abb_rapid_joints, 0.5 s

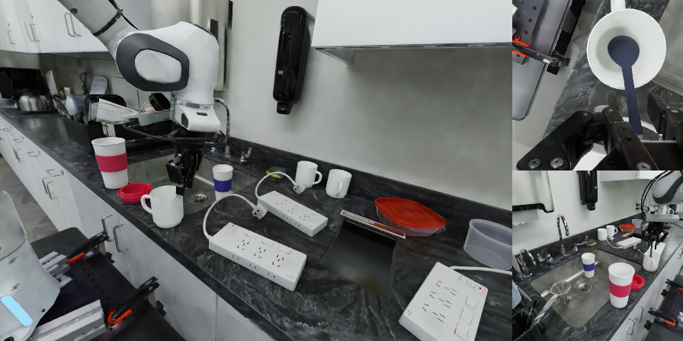R joints -17 -24 -3 -159 7 130 42, 327 -94 259, -5 13 -99, 92 39 0, 31. Camera 25 -495 513, 78 50 -38, 56 -82 8
MoveAbsJ [-17.0,-23.7,-2.6,-159.3,6.8,130.3,41.8], vmax, fine, tool0;
g_MoveTo 31.0;

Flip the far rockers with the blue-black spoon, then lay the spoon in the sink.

MoveAbsJ [-16.9,-23.2,-2.6,-159.0,6.8,130.4,41.8], vmax, fine, tool0;
g_MoveTo 31.5;
